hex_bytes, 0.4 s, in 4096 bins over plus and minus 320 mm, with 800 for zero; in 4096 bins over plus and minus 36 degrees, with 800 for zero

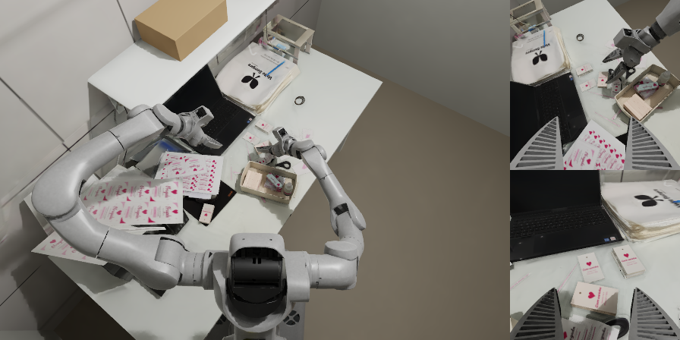R 66 1288 822, -44 70 56, 79 0 62, 108. L -163 992 670, 34 84 42, 54 20 -82, 97. Camera 1374, 0 89 46, 100 0 0

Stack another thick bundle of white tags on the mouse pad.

73F8048FA8008008001658008008008008008002EA
